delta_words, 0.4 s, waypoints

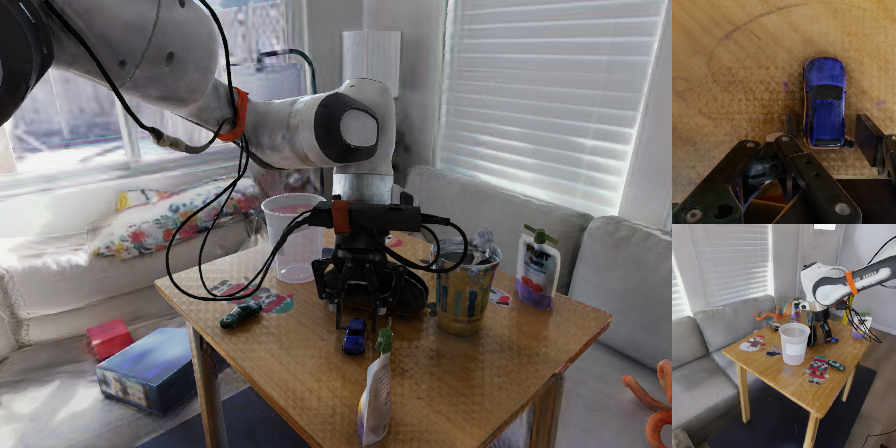R 24 392 568, -5 94 -34, -99 -1 13, 49. Camera 411, -1 38 93, 100 2 0

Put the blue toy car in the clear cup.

R left 3 near 2 tipaway 0 close 11
